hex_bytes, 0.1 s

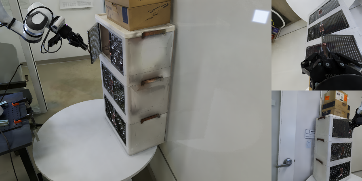R -292 440 1192, 76 65 -8, 11 -1 99, 20. Camera 1125, 0 52 85, 100 0 0

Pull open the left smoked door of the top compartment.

86684C788800800800FFF
